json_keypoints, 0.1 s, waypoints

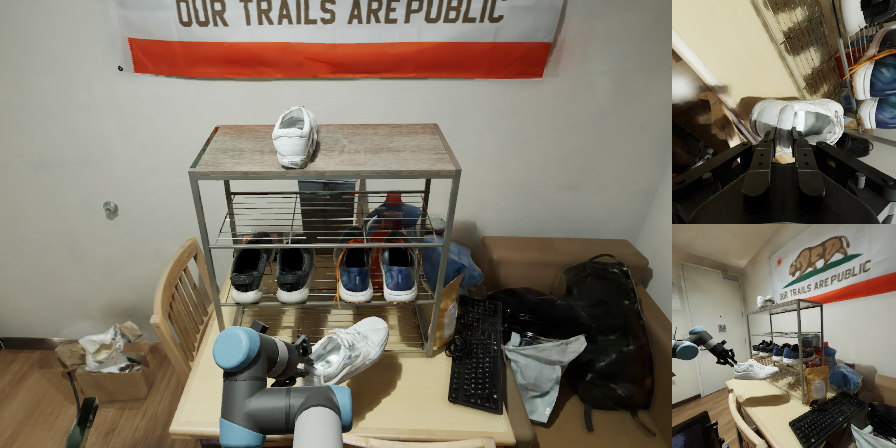R 389 48 271, 51 -37 -78, 61 -48 63, 17. Camera -298 -15 1090, 84 -1 -54, -1 -100 0
{"arm": {"points": [328.1, 92.4, 364.7, 377.6, 57.4, 259.5, 400.3, 39.6, 282.6]}}

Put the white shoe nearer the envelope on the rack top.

{"arm": {"points": [298.5, 99.8, 459.6, 352.6, 60.2, 359.5, 364.9, 50.3, 372.1]}}
